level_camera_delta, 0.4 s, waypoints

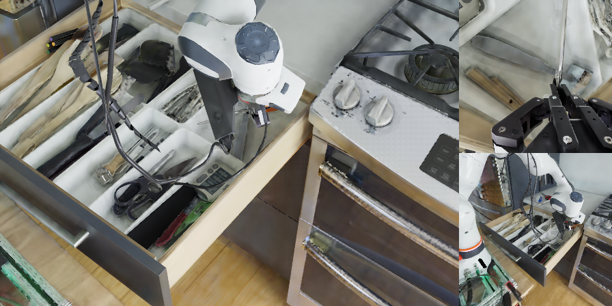R 53 912 893, 2 89 46, -30 -44 85, 11. Camera 827, 0 76 64, 100 0 0

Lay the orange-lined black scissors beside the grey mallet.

R498501497499500500489
